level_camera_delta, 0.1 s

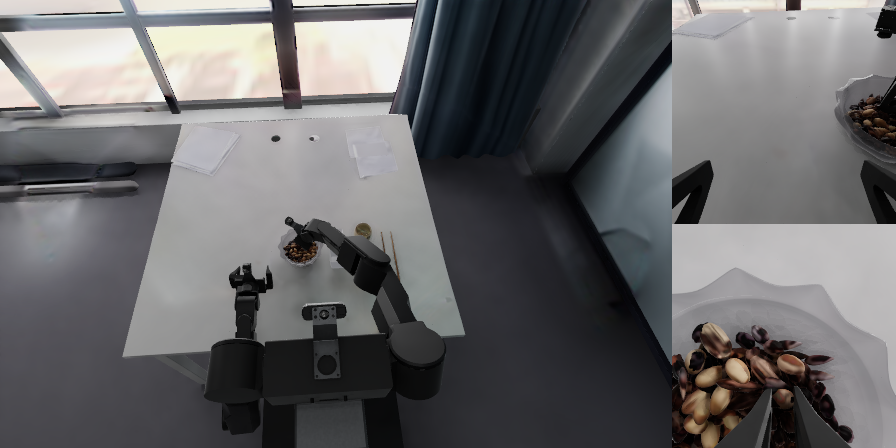R -140 1278 757, -35 91 22, 52 -1 86, 14. L -299 1195 592, -6 34 94, 100 3 5, 99. Camera 1321, 0 83 55, 100 0 0

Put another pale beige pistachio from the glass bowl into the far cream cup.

R503501501499500500494 L500500500500500500499
